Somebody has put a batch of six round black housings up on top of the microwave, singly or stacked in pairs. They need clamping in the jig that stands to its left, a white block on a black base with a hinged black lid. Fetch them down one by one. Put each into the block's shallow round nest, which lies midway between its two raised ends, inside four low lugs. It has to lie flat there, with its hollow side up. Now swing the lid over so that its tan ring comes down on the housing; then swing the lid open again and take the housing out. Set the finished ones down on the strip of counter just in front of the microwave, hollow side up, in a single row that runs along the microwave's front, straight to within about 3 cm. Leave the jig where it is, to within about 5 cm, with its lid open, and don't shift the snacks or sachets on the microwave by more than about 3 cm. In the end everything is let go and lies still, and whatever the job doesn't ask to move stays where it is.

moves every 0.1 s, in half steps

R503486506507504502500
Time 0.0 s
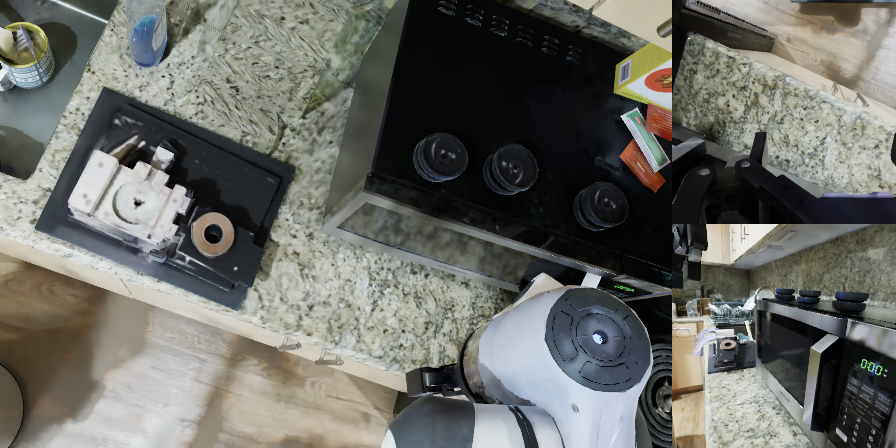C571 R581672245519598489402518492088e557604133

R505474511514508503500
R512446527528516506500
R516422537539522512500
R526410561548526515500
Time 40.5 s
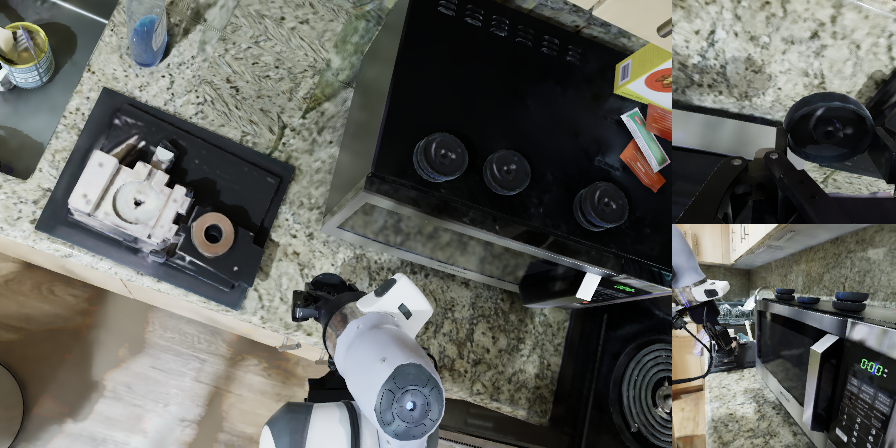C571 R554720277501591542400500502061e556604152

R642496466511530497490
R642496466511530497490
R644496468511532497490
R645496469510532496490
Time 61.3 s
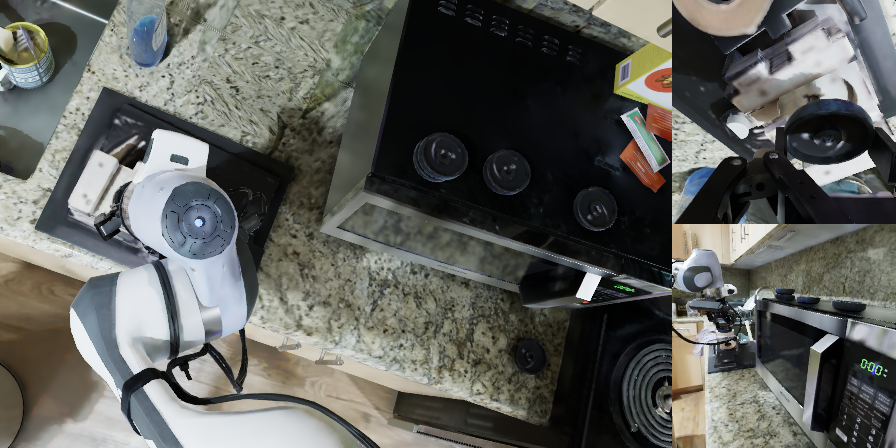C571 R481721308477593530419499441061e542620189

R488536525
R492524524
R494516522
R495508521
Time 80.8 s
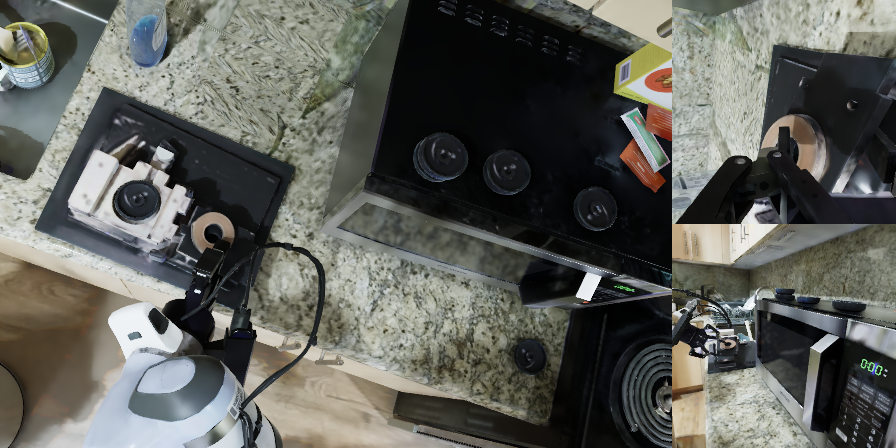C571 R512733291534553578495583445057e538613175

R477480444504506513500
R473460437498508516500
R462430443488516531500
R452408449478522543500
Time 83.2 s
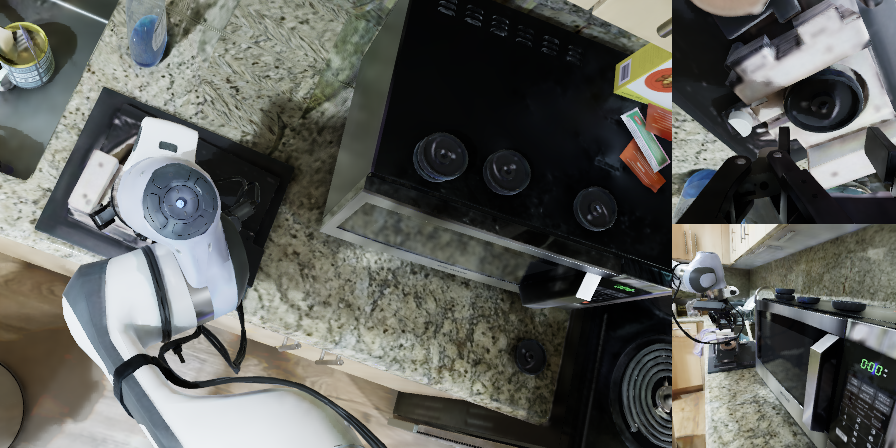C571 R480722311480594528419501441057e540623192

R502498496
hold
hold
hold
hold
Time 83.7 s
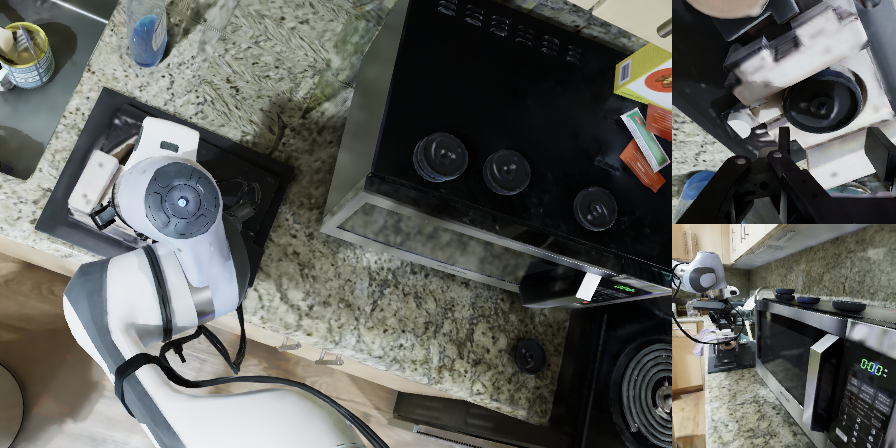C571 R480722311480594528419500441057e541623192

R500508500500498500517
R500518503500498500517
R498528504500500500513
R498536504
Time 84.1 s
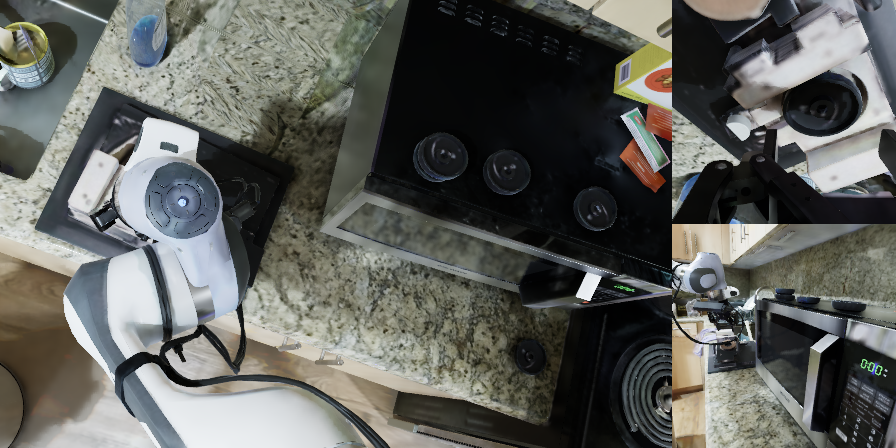C571 R480723311480594527420500441074e541624192

R498536504
R498534504
R498530507
R500528506
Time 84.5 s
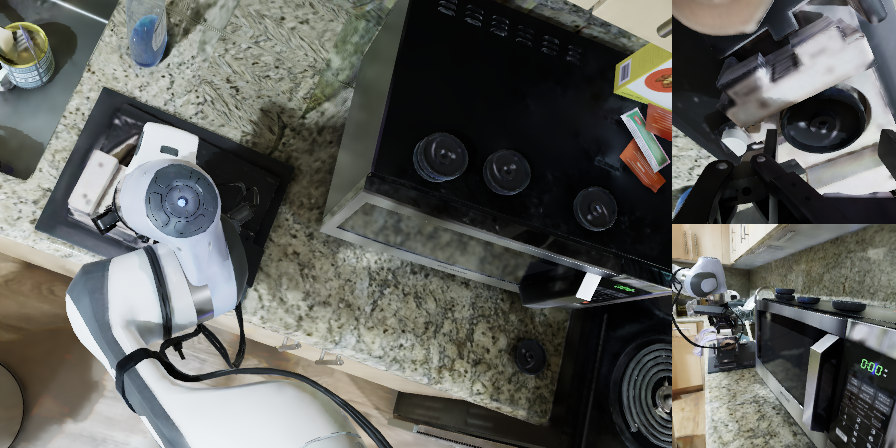C571 R480727310480595526420499441074e540625194

R500524506
R501524504
R501518504
R500514506
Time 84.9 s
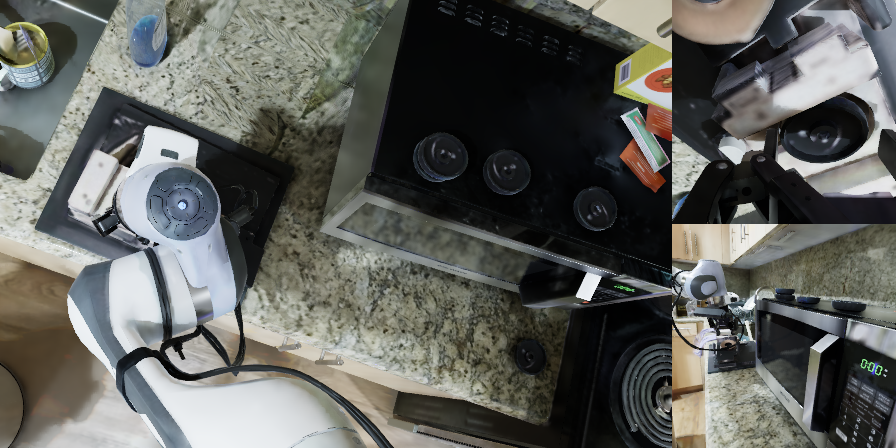C571 R480729310480595526419499441074e540626194

R500510506
R500508506
R500508506
R500508506
R501508504
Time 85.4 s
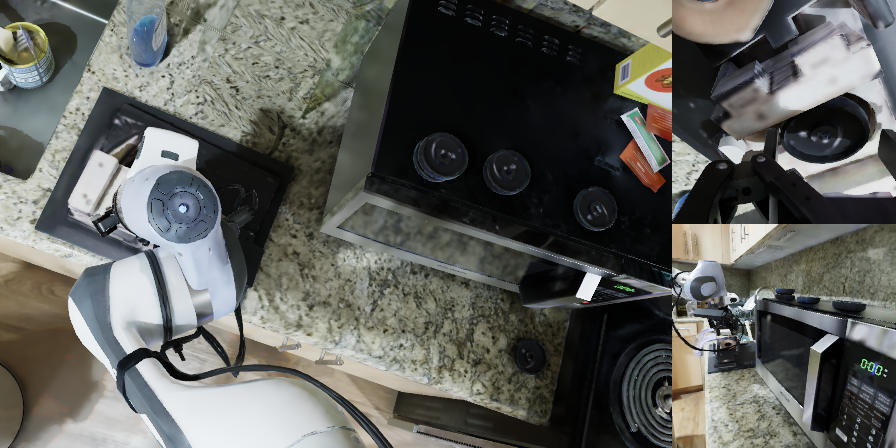C571 R480730311480594527419499441074e540626194

R501506504
R503504503
hold
hold
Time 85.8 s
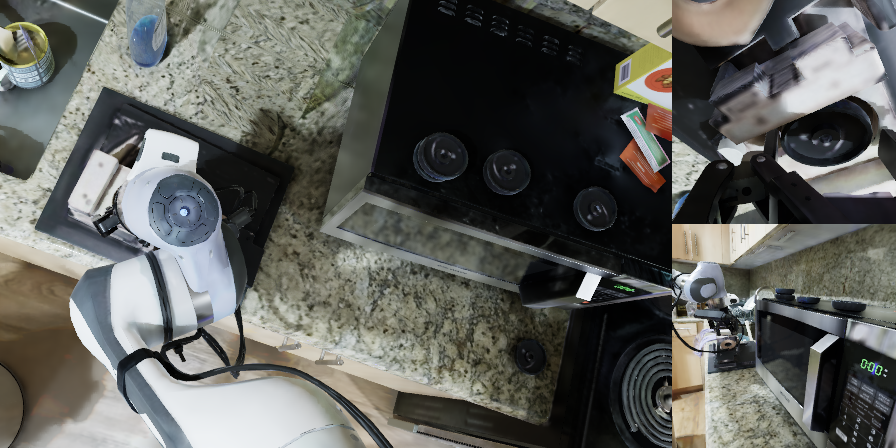C571 R480731311479594528419500441074e540626195

hold
hold
hold
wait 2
R500498500499498499460
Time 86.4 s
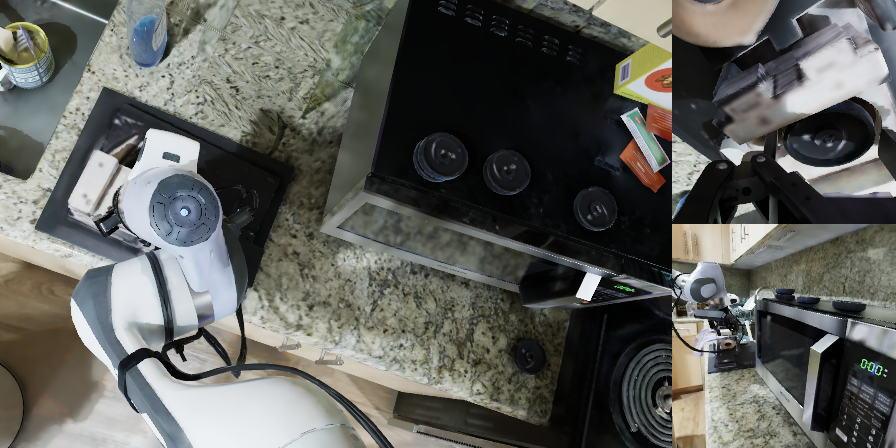C571 R480731311480594528419500441072e540626195

R500498500500498500460
R500498500500500500460
R500502497499500499460
R500502497499500499460
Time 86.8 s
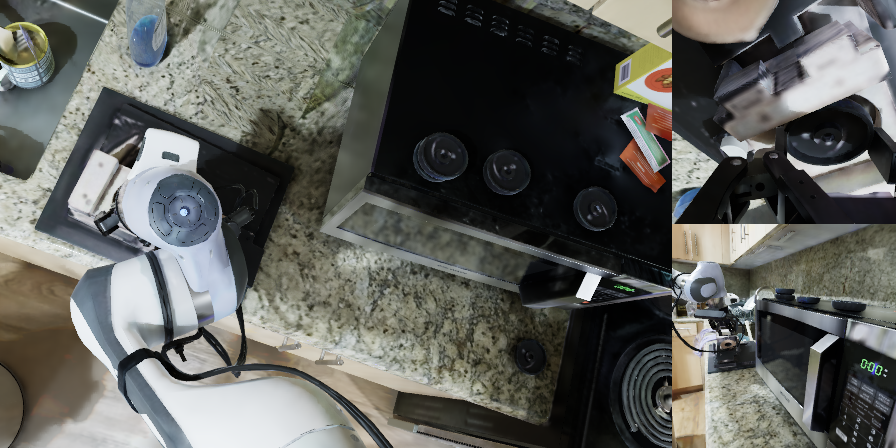C571 R480730311480594528420501440061e540626195

R500502497499500499460
hold
hold
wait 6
R500484500
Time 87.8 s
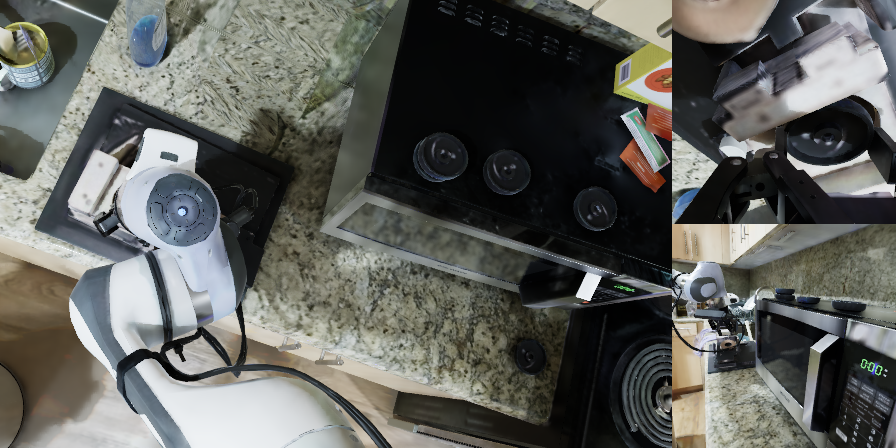C571 R480730311480594528420501440061e540626194

R500466500
R500442500
R499420501
R509404495503504503490
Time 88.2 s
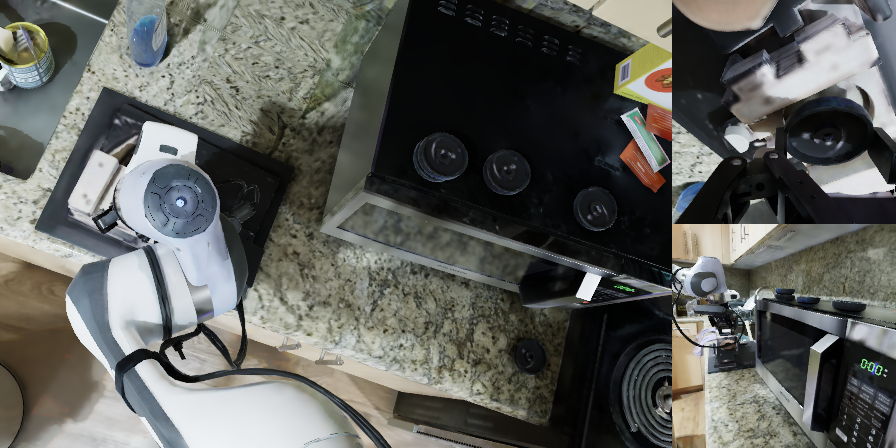C571 R481725311481595527420501440061e540624193

R517396486504508504490
R559420457507520507490
R598446429511530509490
R632472398513540510490
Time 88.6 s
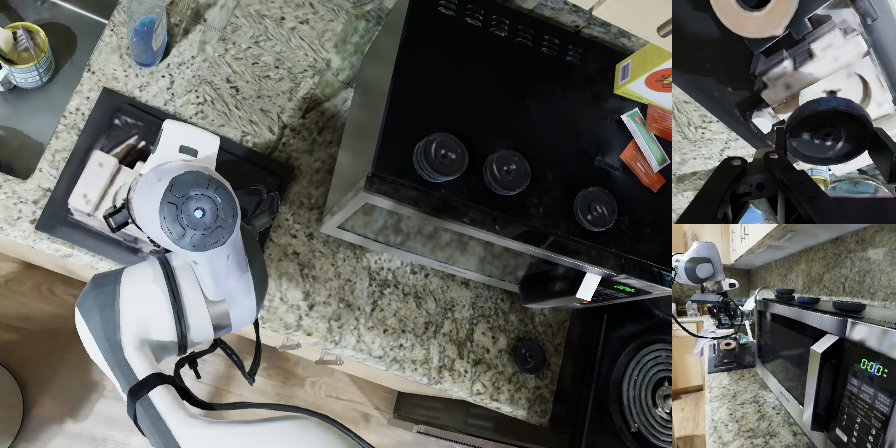C571 R489715308483594531415502448061e543617184

R650484379515544510490
R657490375517546512490
R658490376517546512490
R659494392515544510490
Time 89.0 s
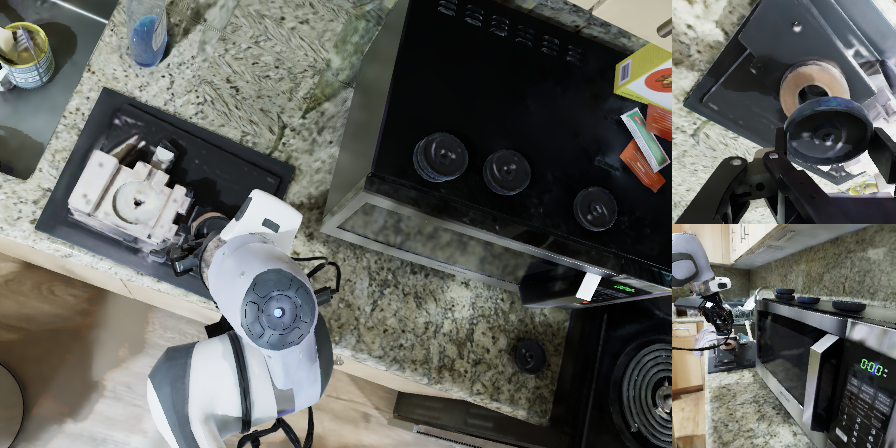C571 R512715294489591539405502468061e549608168

R659496406514542509490
R659498423511540506490
R656502437511538503490
R655502445511536503490
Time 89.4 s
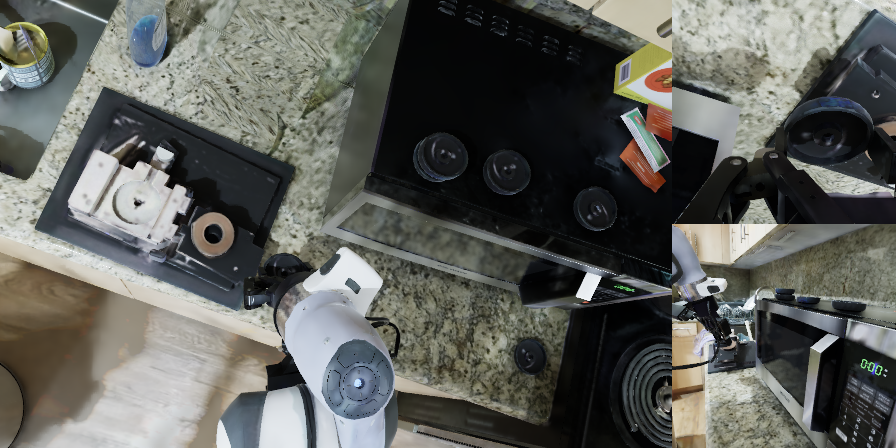C571 R537718283496590543401501488061e554605156

R654504452513534502490
R654504455511534500490
R652504457511534500490
R652504457511534500490
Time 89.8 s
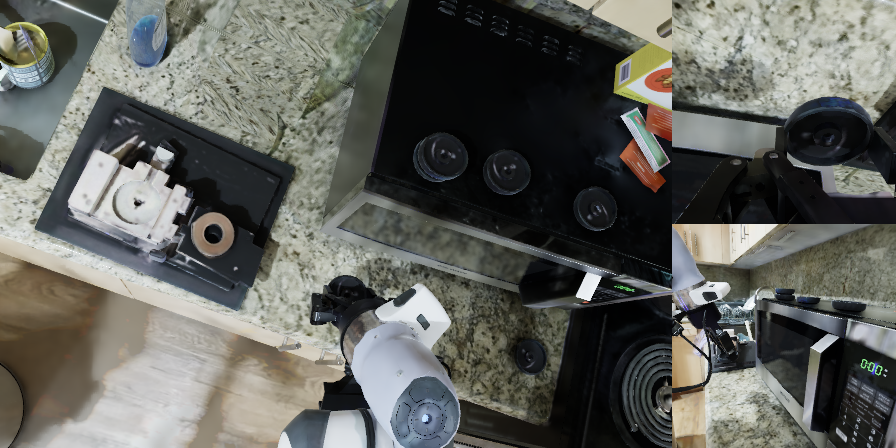C571 R561721276504590544400501506061e557604152

R652504460511534500490
R652504460511534497490
R652504462511534497490
R652504462511534497490
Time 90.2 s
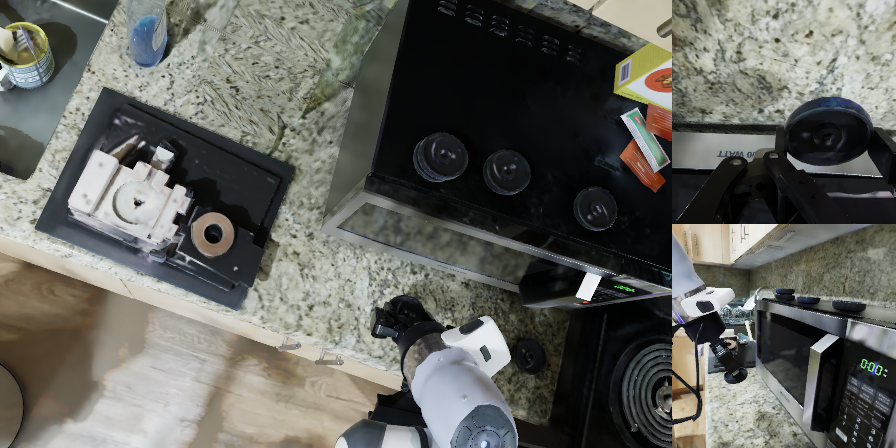C571 R586724269512589544403501524061e559604150

R654506464510534499490
R654508467510534499490
R653512469511534497490
R643518476509530497490
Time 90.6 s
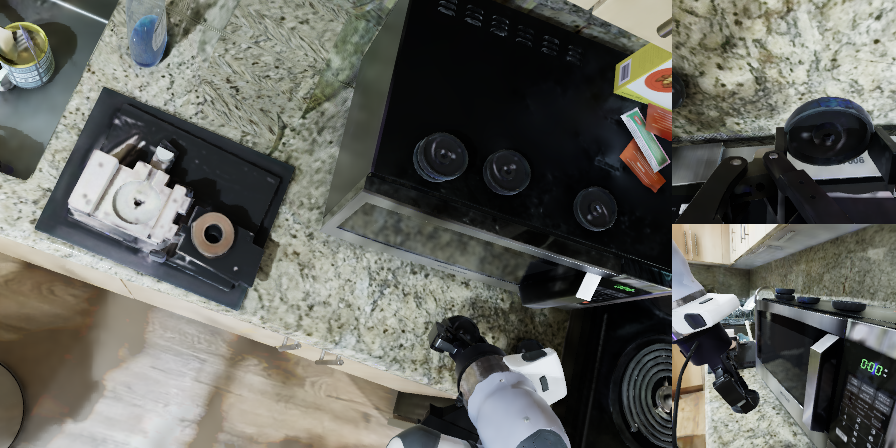C571 R609726262520588543409501542061e562604151

R633524483506526497490
R610532497503518500490
R592538509499512501490
R572544520496506501490
